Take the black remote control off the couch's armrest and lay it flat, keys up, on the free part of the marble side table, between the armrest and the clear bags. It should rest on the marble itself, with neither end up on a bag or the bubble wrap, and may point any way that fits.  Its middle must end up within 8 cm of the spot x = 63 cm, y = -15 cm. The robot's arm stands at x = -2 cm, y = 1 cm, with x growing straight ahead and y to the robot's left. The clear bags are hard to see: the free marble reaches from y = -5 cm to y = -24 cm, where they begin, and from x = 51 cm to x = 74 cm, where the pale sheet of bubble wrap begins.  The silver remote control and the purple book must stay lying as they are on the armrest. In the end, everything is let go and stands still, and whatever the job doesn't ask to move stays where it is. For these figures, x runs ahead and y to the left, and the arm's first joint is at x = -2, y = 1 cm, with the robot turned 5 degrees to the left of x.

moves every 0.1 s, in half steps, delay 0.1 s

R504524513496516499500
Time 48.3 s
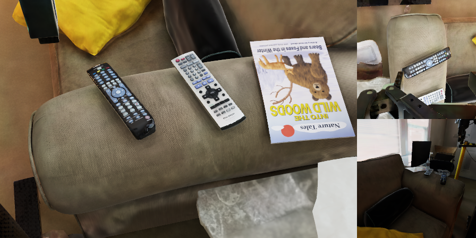C554 R464574342485597520479478595088e361468314

R509548523492532497500
R513570536488544496500
R514582542486550496500
R516586545486554496500
R516586543487556494500
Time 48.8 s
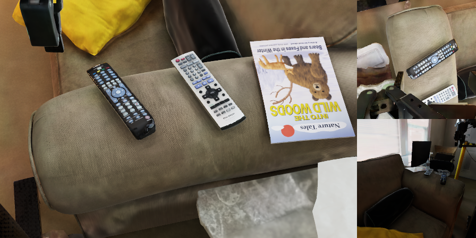C554 R465583347490598516497484599088e364467316

R519584539487558494500
R519582537489558494500
R519582537489558494500
R519582537489556494500
R519584537489556494500
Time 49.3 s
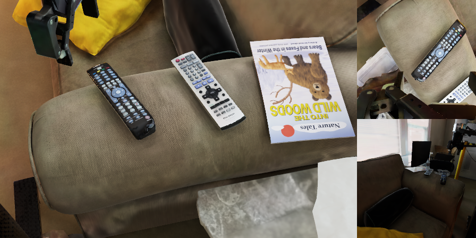C554 R467598355498600509530492595088e374466323

R521584537487556494500
R522586533484556496500
R523586535484556496500
R525580536487552494500
R528570534491546495500
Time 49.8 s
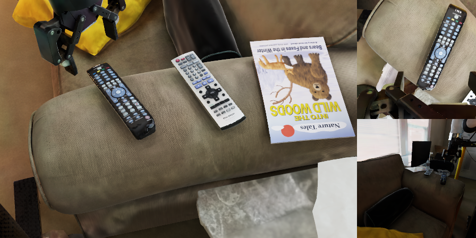C554 R469613361502600500561499579088e389467329

R526560530493540495500
R523540521496528497500
R522532519496522497500
R522526517497520495500
R520524517497518495500
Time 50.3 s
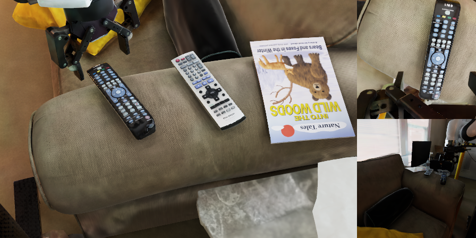C554 R471622365502600494575502566088e402470332

R516524516499516496500
R514522518499514496500
R514522516499514496500
R514520516499514496500
R512518514498512498500
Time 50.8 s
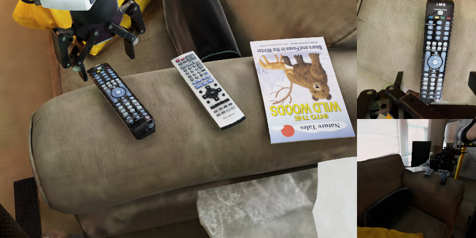C554 R472626367503600492581503558088e407472333

R513514512498508498500
R511508508498506498500
R512504504
R510502501
R510500501
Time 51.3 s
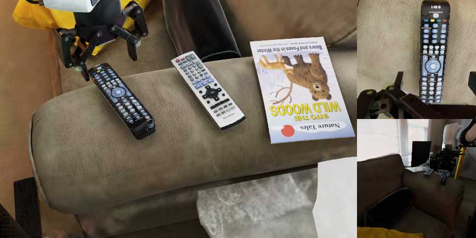C554 R472628369502600491583503555088e410474334

R508500501
R506500503
R504500503
hold
hold
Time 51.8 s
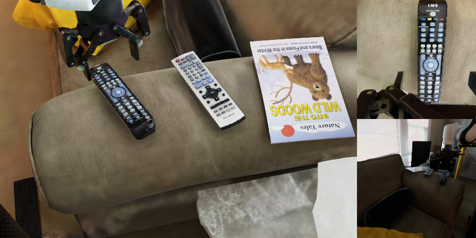C554 R473628369503599491584502554088e410474335

hold
hold
R501530496
R503560492502500498500
R503582492
R503588494
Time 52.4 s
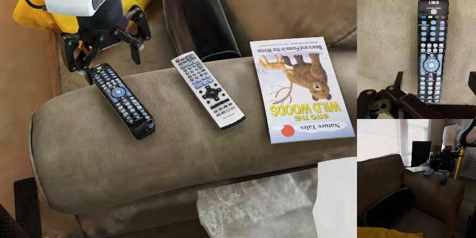C554 R474632368504599490584502555088e413475336

R504582499
R505562505
R507546507
R507524509504500499460
R507510507502500498460
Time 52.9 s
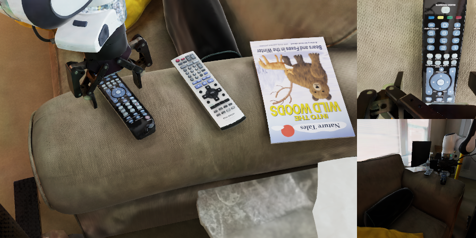C554 R473645366503599490584502554087e423482339

R505502507502500498460
R505498505502500498460
R501498504502500498460
R501498504502500498460
R499498504502500498460
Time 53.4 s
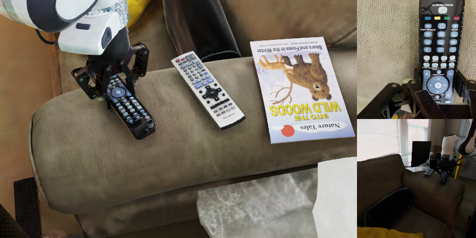C554 R474646367504600491584502554048e425484340

R500498502502500498460
R498498502502500500460
hold
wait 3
R498472500
R498448500
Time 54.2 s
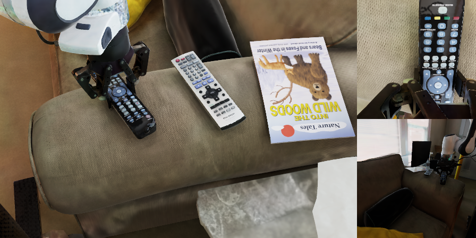C554 R474646367504600492584501554048e424483340

R498400498
R497356492
R494374485
R488408482496496499490
R482450481496496501490
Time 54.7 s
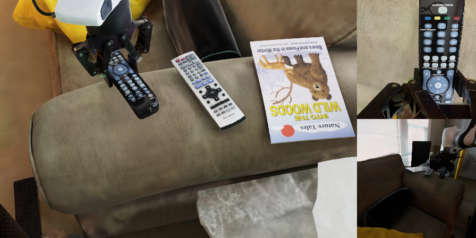C554 R476631369505600494585499553048e415476335

R480482483495496503490
R486494488497498506490
R491494491
R497492494
R500490498
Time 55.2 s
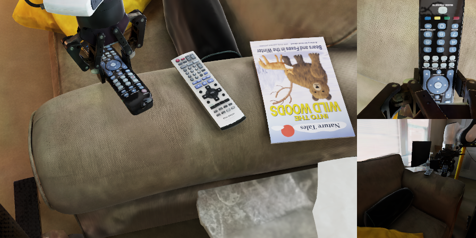C554 R474628367504600492584501554048e410474334

R502492500
R502494500
hold
hold
hold
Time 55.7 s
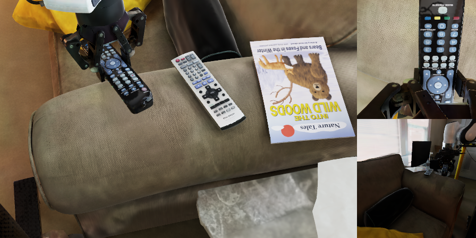C554 R474627367504600492584501554048e408473334

hold
R523502481500488500490
R546504462500476502490
R568504447502466502490
R581506438502464502490
R581512442501464504490
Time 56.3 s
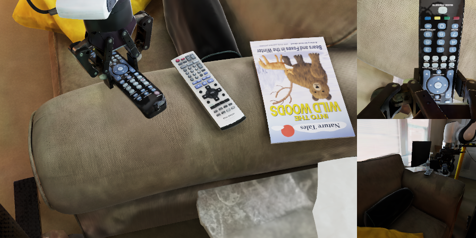C554 R479625362504600492577501564048e409473332

R580516446501464504490
R582520449501462506490
R577520452501464506490
R579522450501462506490
R581522451501462504490
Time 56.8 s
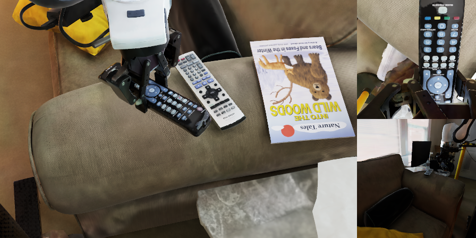C554 R493625349504600494560503580048e415475327

R579522454503464505490
R581522455503462506490
R583520453503462506490
R581520455503464505490
R583522453503462505490
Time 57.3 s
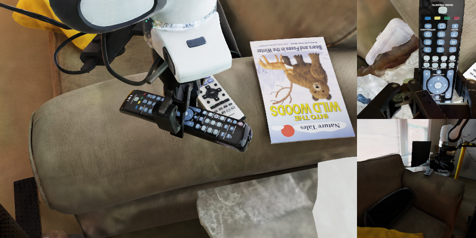C554 R506625338503600495538503592048e422479322

R583524453503462505490
R581524455501464506490
R583526453503464506490
R587528451503462505490
R585528453503464505490
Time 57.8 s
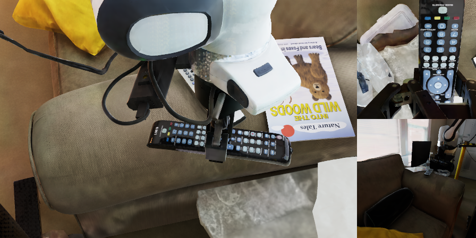C554 R519625328501600496515504599048e429485317

R585542453503464505490
R585554455503462505490
R580560459501464504490
R573580466501462504490
R566594473501460504490
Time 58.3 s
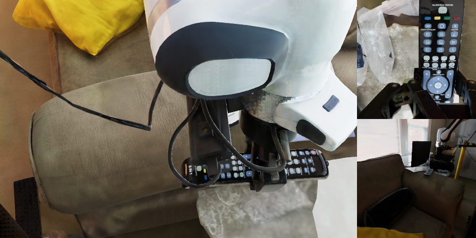C554 R531629318500600498491502600048e437493311

R560600478499462504490
R549610484499462504490
R540616491497462504490
R533614496498462502490
R528618502498462502490
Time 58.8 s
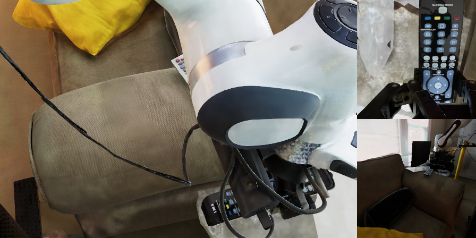C554 R538643316497600500467499594048e446506307

R525620506498460502490
R524616505498462500490
R523618507496466499490
R523614507496472497490
R523608507496476497490
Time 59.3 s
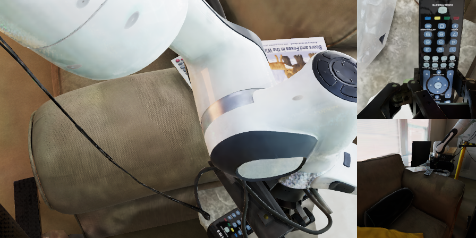C554 R539660317494600501447496585048e452520305

R521596507495480495490
R520574501495486495490
R520564499495492495490
R519558496493494495490
R517556496493496495490
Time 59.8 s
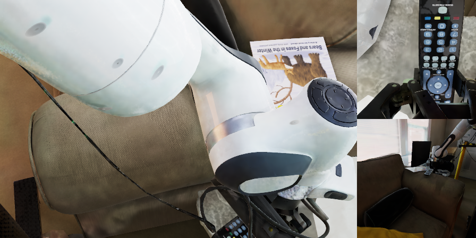C554 R540671319493600502440494580048e455529306

R513556496493496495490
R511552495493496495490
R509552493493496495490
R509550493491496495490
R509550493491496495490
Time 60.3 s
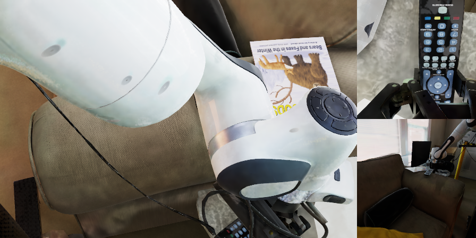C554 R541675320493600502440494580048e456534306

R511548493491496495490
R511542493493496495490
R509536493493496495490
R507532491493496495490
R505530493493496495490
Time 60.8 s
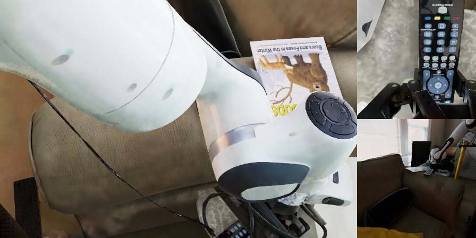C554 R541678320493600502440494580048e457536307

R505530493493496495490
R505528495493498495490
R505522497494500497490
R504512499
hold
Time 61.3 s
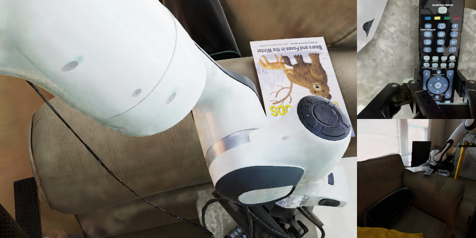C554 R542682319495600499437498578048e457538308

hold
R498496498
R496496497
R496496499
R496496499
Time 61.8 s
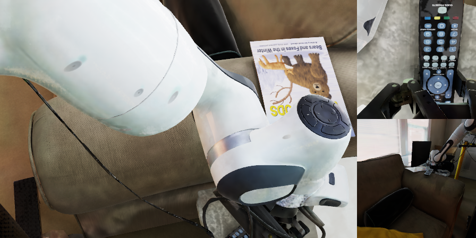C554 R543682319495600498439499579048e457539309

R496496499
R496496501
R496496501
R496496499
R496496499500500500540
R496496501500500500540
R496496501500500500540
R496498501500500500533
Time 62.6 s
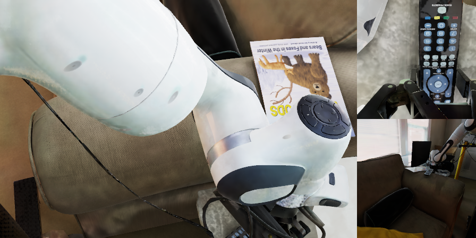C554 R543682319496600498439499579060e457539309

R494498501500500500524
R494500501502500500515
R496500499502500500506
hold
hold
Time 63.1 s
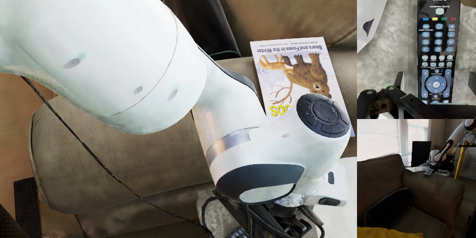C554 R542682319495600498439499579088e457539308

hold
hold
hold
hold
R501500504
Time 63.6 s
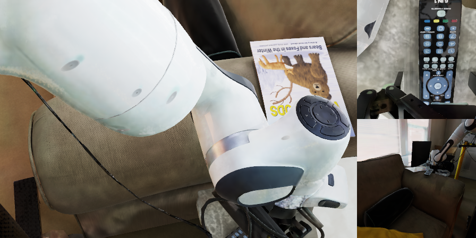C554 R542682319495600498439499579088e457538308

R501474504
R499450504
R500408502
R496374501
R490350501
R482340500
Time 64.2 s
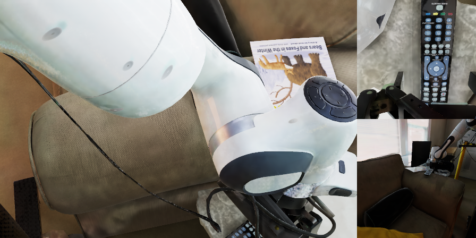C554 R545670319498600499439500579088e456530307

R476384501499500508500
R473432502501500508500
R473476504501500506500
R479502505503500506500
R485510504503500505500
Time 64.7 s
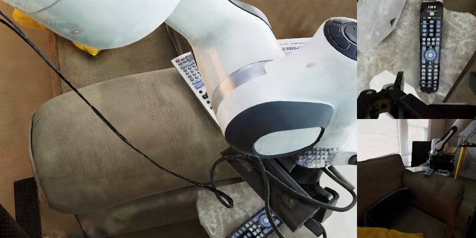C554 R544652319497600497439501579088e451516307

R494506503
hold
hold
R504500501
R504500499
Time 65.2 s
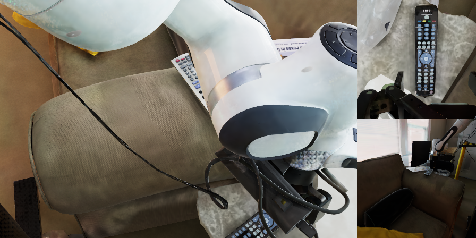C554 R542653319496600498439499579088e451515307

R504500499
R504500499
R504500499
R504500499
hold
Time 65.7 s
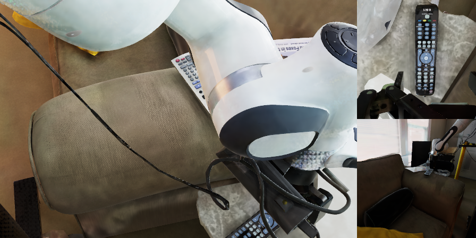C554 R542652319496600499439499579088e451516307

hold
hold
R500504500
R502504502
R502504502
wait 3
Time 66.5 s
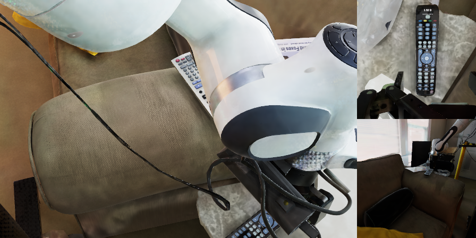C554 R542653319496600498439499579088e451516307

hold
hold
hold
hold
hold
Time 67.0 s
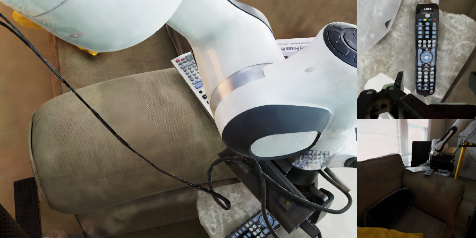C554 R542653319496600499439499579088e451516307

hold
